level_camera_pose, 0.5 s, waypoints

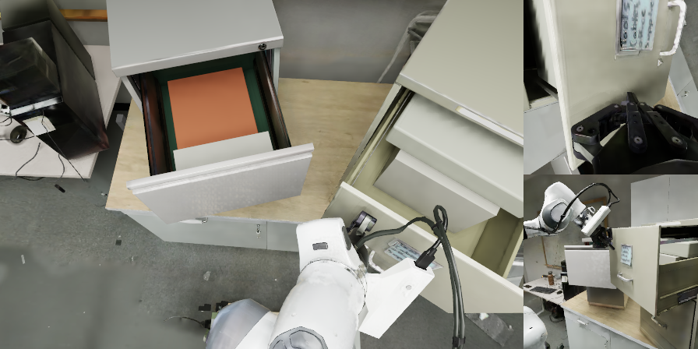R 167 643 150, 39 72 58, -41 69 -59, 0. Camera 1299, -1 93 37, 100 1 0
R542661287539572558459569441000

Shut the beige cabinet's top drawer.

R558661310540571558460571441000
